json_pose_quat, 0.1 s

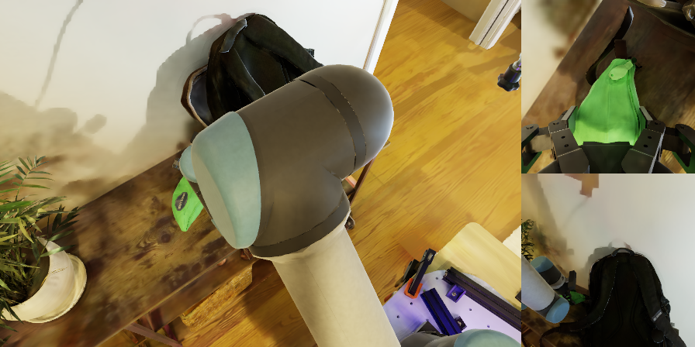R 666 63 369, 41 -14 -90, -79 -54 -28, 66. Camera 191 240 1226, 38 -31 -87, -63 -78 0
{"arm": {"position": [0.666, 0.063, 0.369], "rotation": [0.042, -0.852, 0.475, -0.217], "gripper": 0.066}}

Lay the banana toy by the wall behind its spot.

{"arm": {"position": [0.690, 0.067, 0.366], "rotation": [0.025, -0.816, 0.535, -0.219], "gripper": 0.027}}
